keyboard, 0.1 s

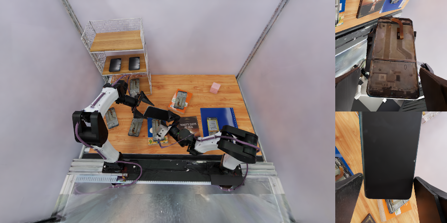R -20 692 370, -66 -2 75, 50 -76 42, 76. L -117 651 390, 84 54 -6, 49 -71 51, 84. Camera 864, -1 86 51, 100 1 0

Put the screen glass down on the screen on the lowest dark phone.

R> x15
